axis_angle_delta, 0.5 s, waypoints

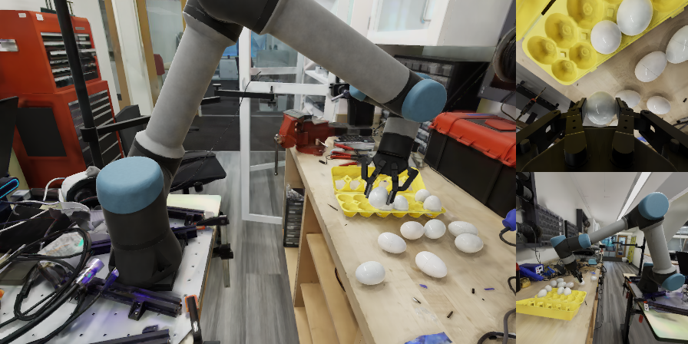R 563 119 103, -25 -31 -92, 78 -63 0, 42. Camera 223 -465 455, 4 90 -44, 100 -4 2

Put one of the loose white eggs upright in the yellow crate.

position: 8.1 2.8 2.7; rotation: 0.50 -0.65 -0.58 42.3; gripper: 3.0
